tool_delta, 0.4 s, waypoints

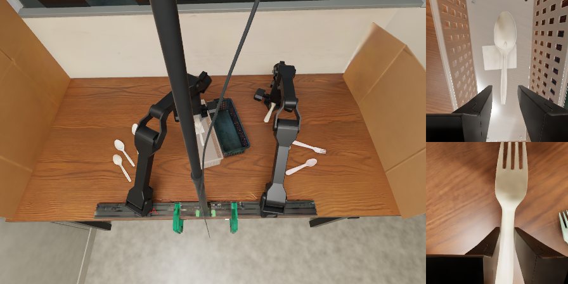R 279 849 644, 1 100 2, 90 0 -44, 11. L -82 808 551, 1 100 1, 97 -1 22, 25. Camera 915, -1 88 48, 100 1 0

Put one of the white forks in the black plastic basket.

R495496476501502500489 L501492479500500500501
